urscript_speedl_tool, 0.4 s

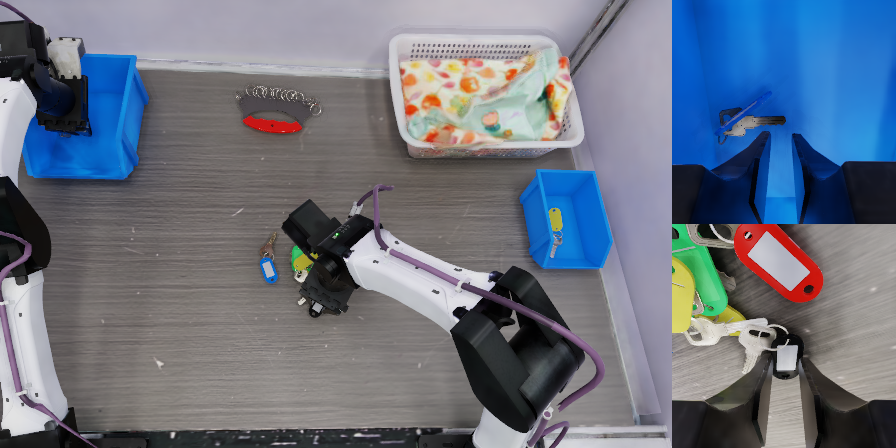R 35 834 234, -1 99 15, 88 8 -47, 21. L -421 819 555, -1 89 46, 100 0 2, 18. Camera 849, 7 91 41, 100 -7 0

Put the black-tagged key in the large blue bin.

speedl(in_tool([0.006, -0.011, -0.027, 0.08, 0.03, 0.01]), a=5) # right
rq_move(212) # right
speedl(in_tool([0.027, 0.000, -0.045, 0.02, 0.09, 0.00]), a=5) # left
rq_move(202) # left
